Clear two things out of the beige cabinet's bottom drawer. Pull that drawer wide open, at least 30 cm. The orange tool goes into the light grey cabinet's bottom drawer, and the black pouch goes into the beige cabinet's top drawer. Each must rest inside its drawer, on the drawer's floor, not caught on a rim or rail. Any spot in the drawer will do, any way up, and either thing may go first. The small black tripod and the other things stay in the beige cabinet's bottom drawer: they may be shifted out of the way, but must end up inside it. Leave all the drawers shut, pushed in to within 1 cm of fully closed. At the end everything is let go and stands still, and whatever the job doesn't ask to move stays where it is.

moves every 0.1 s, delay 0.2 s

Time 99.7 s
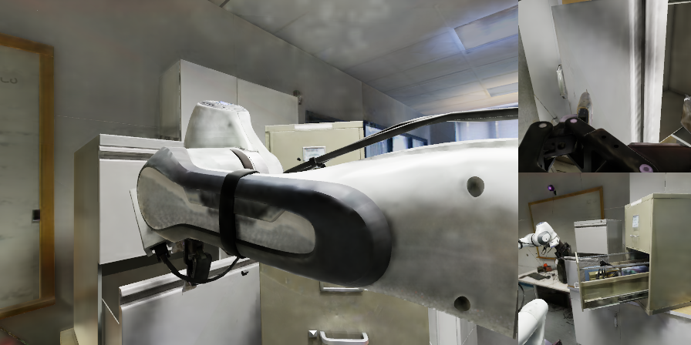C498 R462547382468581548454442567088e570524272

R527545505503499502500
R525546507504498503500
R521542507503498502500
R512541512502498501500
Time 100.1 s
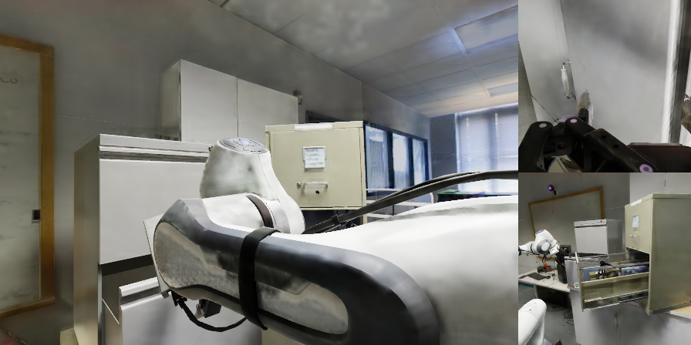C498 R467559382466579551455439565088e574528264

R503537516
R498528517
R497521518
R496514517
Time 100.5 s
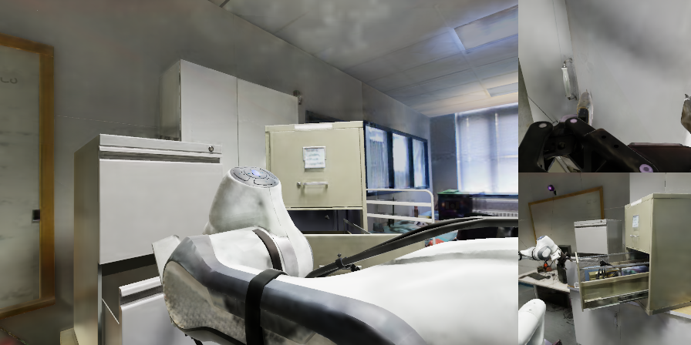C498 R468568384466578553456437564088e574530262

R493510515
R491508514499497501500
R490508513499497502500
R489508513498497502500
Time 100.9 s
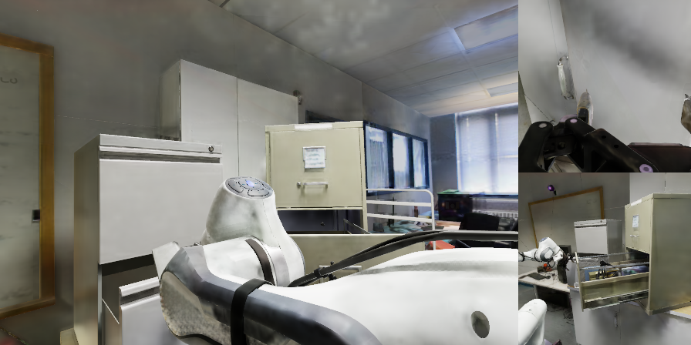C498 R467570389467577554456436564088e570531264

R489509513498497501500
R486508517498497501500
R482508521498496501500
R474508529497496502500
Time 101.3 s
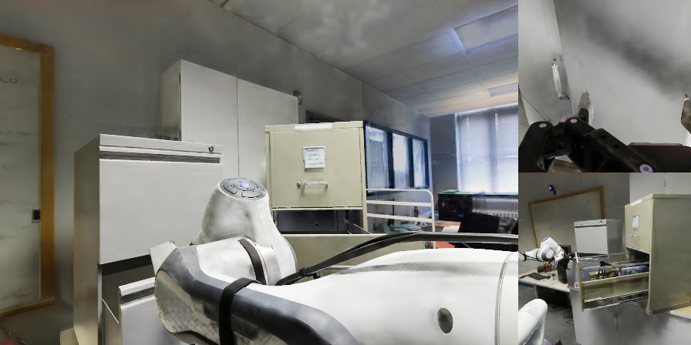C498 R465570391467577555457436563088e568531266

R468508536497496502500
R463507542497496502500
R461505545498496502500
R462504543498497502500
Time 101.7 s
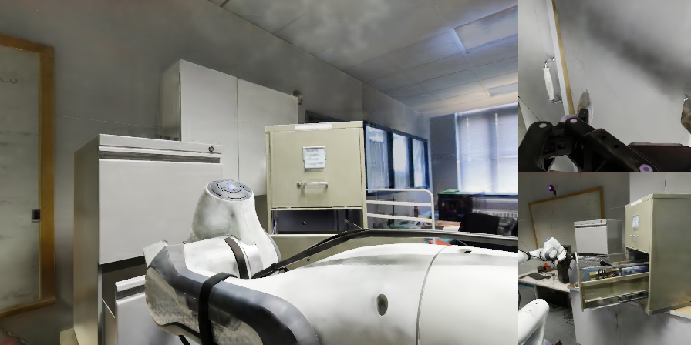C498 R460571397467577555456436563088e562531272

R463503542498497502500
R463502541498497502500
R465502538497497502500
R467502537497498502500
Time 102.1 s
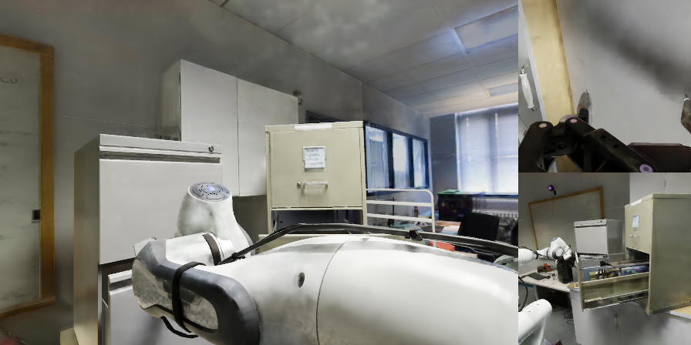C498 R450572409467577555455436563088e553532284

R468502536497498502500
R472502531497499502500
R476502527498499502500
R480502522
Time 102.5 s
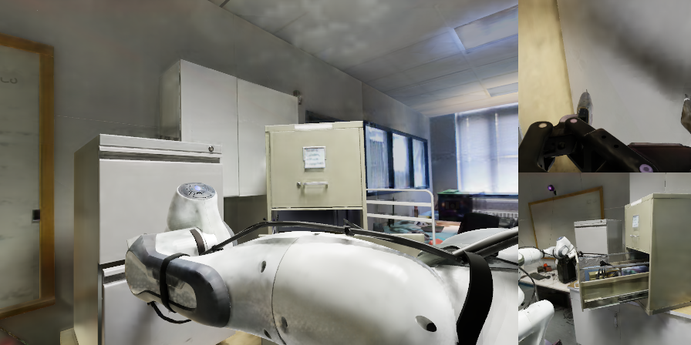C498 R441572419466577554454436562088e547534296

R483503519
R484503518
R484503518
R483503519
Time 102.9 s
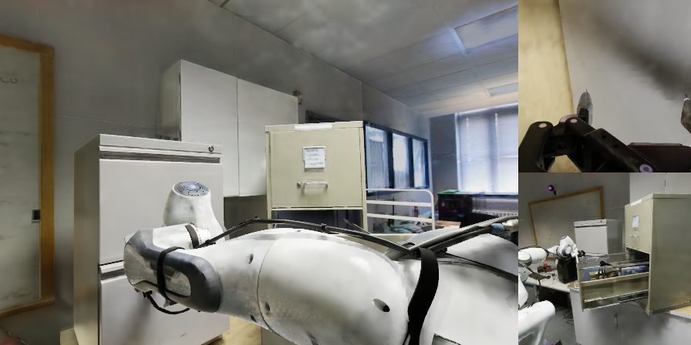C498 R436572425465578552454437563088e543536305

R483503519
R486503516
R490503512
R501488500
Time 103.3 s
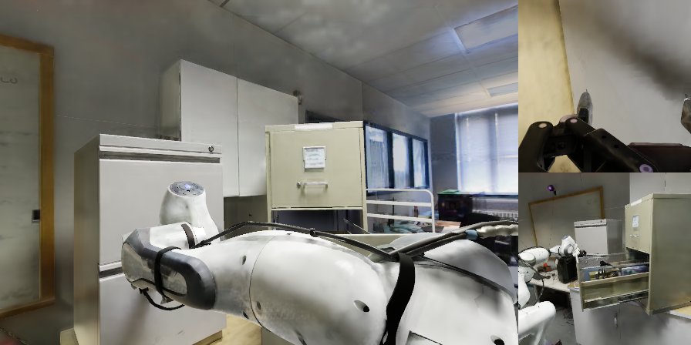C498 R433572427465578552454438563088e542537309

R511473489501500503500
R522458477501500503500
R532451465
R530469467
